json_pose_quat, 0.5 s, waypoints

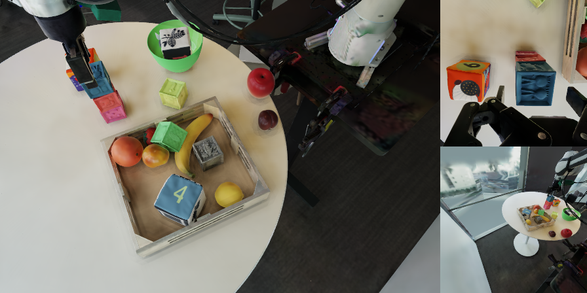R 677 -279 162, 2 0 -100, 34 94 0, 88. Camera 747 234 648, -30 -34 -89, -75 66 0
{"arm": {"position": [0.677, -0.279, 0.162], "rotation": [0.012, 0.174, 0.985, 0.000], "gripper": 0.088}}

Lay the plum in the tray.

{"arm": {"position": [0.587, -0.186, 0.173], "rotation": [0.000, 0.170, 0.985, 0.000]}}
